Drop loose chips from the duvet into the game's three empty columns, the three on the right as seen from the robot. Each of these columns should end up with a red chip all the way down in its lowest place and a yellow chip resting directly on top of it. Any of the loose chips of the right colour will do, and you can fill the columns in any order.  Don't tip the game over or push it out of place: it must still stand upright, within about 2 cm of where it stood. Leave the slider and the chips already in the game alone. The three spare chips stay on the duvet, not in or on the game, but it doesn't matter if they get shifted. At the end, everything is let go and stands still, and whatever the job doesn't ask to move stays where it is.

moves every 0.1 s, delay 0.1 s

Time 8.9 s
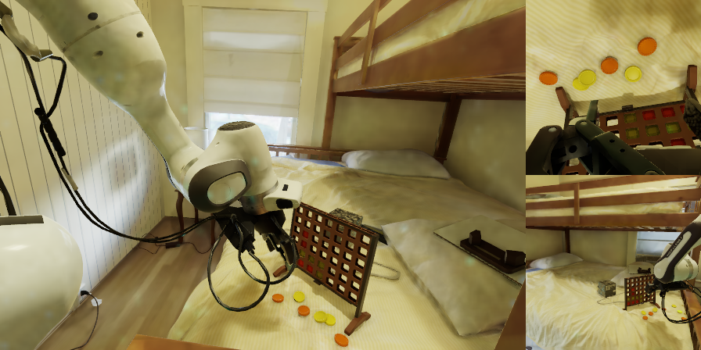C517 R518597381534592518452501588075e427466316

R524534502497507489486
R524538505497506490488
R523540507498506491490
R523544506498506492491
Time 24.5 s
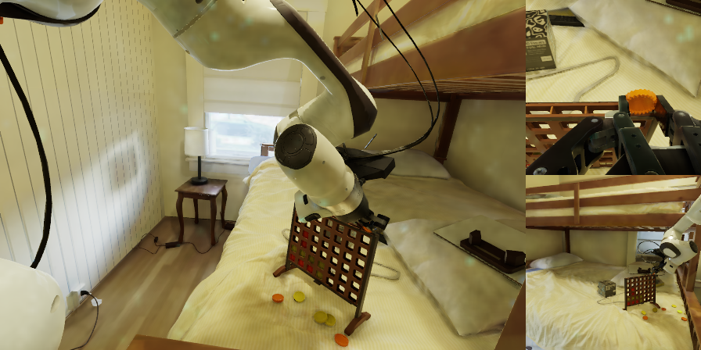C517 R567571384561562549564497423030e452468316

R499502501
R499502500
R499502500
R499502500
R499502500
R499502500
R499502500
R499502500
R499503500
R499503500
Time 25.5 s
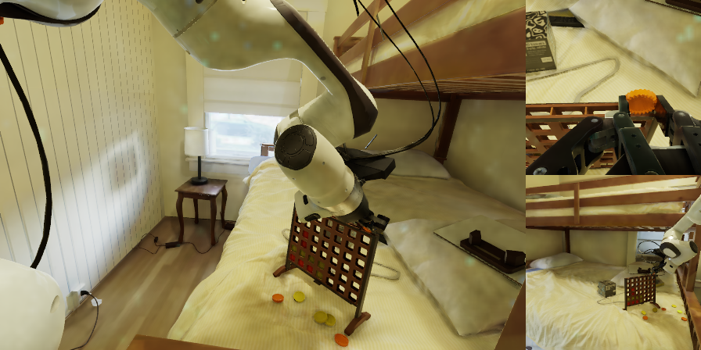C517 R567571384561562549564498423030e452468316

R499504500
R499505500
R499505500
R499505500
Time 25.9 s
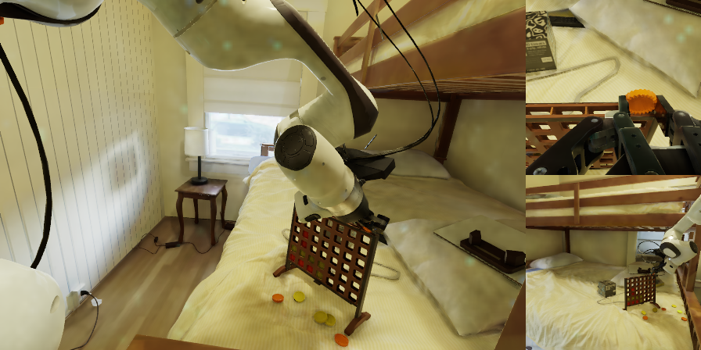C517 R567571384561562549564498423030e452468316

R500504500
hold
hold
hold
R500500499500500500514
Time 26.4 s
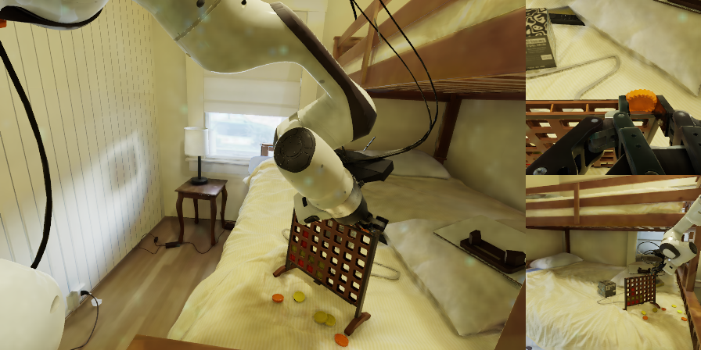C517 R566573384561562549564497423030e452468317

R500500499500500500514
R500500499500500500514
R500500498500500500508
R501499497
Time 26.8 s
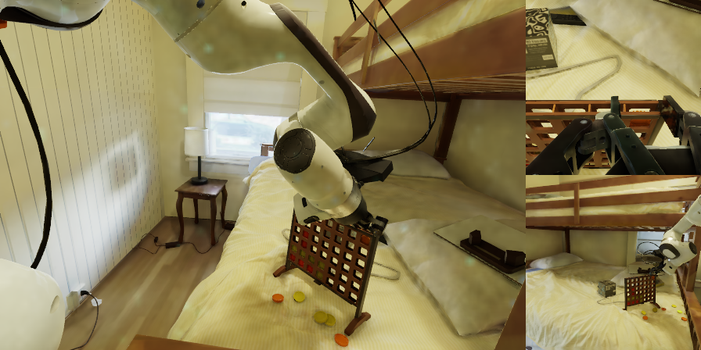C517 R566573385561562549564497424044e452468317

R501499497
R501499497
R501499497
R501499497
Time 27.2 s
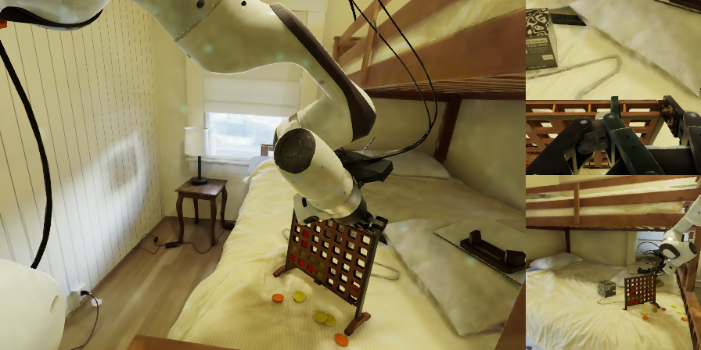C517 R566573385561562549564497424044e452468317

R501499497
R500499498
hold
hold
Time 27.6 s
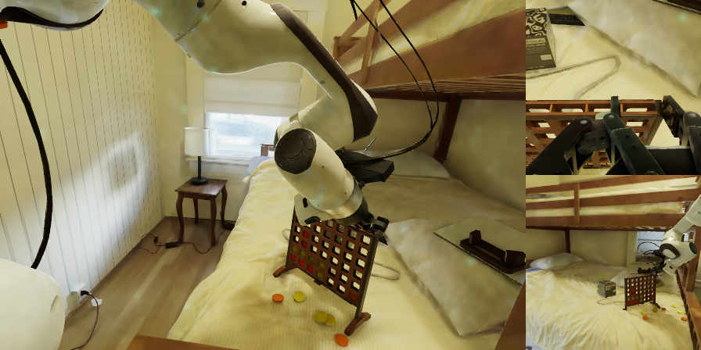C517 R567573384561562549564497423044e452468317

R497495499
R496492498499498500500
R490485493494494499500
R484479488490490498500
R479477484486486497500
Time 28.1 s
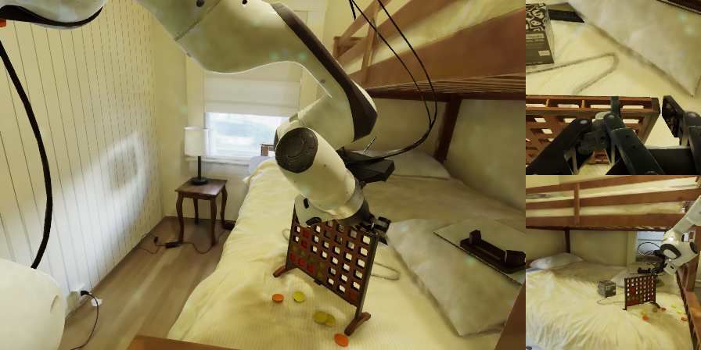C517 R566573382560564548566493425044e452468316

R476475484485483496500
R476478484485482496500
R476482484485481496500
R478488485484481496500
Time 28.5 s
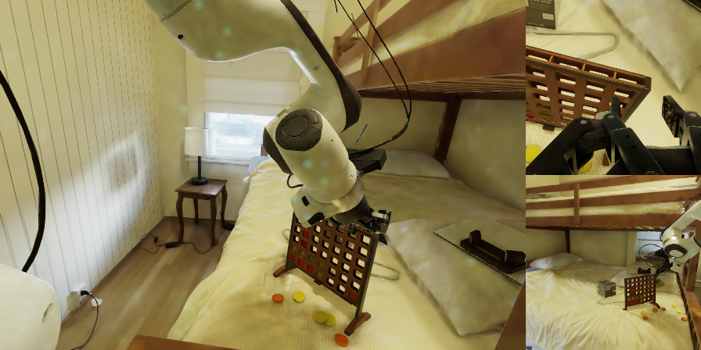C517 R561571376555570545577478440044e452464308

R479493487484481495500
R481498489484481495500
R482502491484481494500
R485503492484482494500
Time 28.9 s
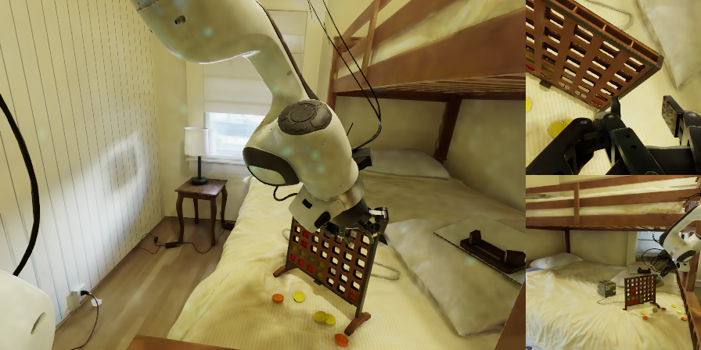C517 R556574371549577541586465463044e452461301

R488504492484482494500
R490505494484482494500
R490506496484482494500
R489507499484482494500
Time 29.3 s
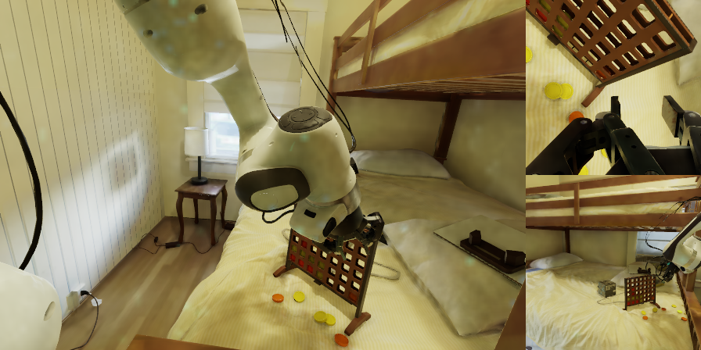C517 R553579366545583534589456489044e451461299

R490509502484482494500
R493512504483481494500
R497514504482481493500
R501516502481480492500
